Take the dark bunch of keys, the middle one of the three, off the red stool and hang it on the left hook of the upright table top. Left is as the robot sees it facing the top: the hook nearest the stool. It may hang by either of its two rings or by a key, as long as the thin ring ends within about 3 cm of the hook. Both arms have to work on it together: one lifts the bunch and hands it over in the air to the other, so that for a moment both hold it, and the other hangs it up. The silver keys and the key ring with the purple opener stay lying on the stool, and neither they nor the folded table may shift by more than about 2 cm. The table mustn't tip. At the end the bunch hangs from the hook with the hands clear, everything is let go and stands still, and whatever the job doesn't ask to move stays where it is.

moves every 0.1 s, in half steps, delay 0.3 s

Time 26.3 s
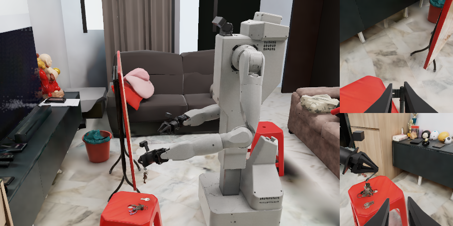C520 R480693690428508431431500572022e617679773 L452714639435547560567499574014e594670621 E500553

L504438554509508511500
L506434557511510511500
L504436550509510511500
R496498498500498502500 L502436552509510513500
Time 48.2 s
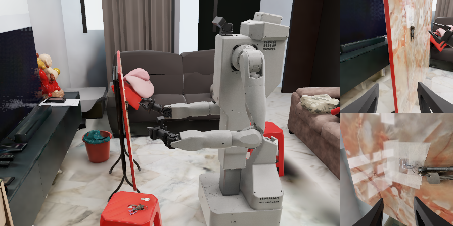C520 R444662766412454487455589493037e600680772 L469673665441495580580501559047e609675631 E500553

R514500503
R508500501
R504498500e505496510
Re503496510
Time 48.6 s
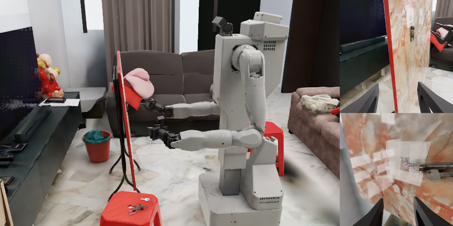C520 R447663766412454487455589493037e603680773 L469673665441495580580501559047e609675631 E500553

hold
hold
hold
hold
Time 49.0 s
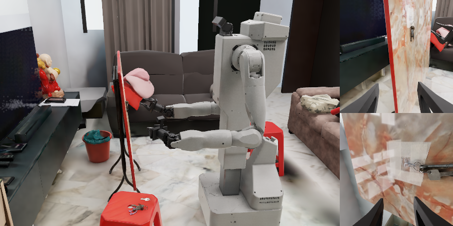C520 R447663766412454488455589493037e604680773 L469673665441495580580501559047e609675631 E500553

hold
hold
hold
hold
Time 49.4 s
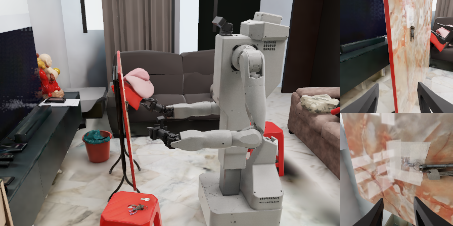C520 R447663766412454488455589493037e604680773 L469673665441495580580501559047e609675631 E500553

hold
hold
hold
hold
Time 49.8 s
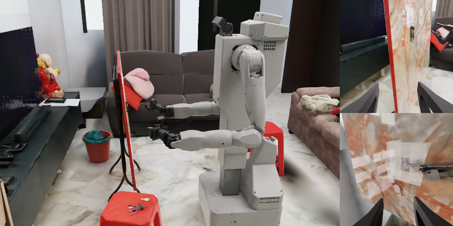C520 R447663766412454488455589493037e604680773 L469673665441495580580501559047e609675631 E500553

hold
hold
hold
hold
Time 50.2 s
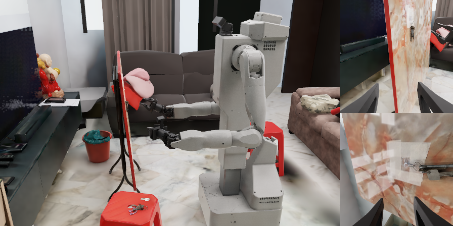C520 R447663766412454488455589493037e604680773 L469673665441495580580501559047e609675631 E500553

done
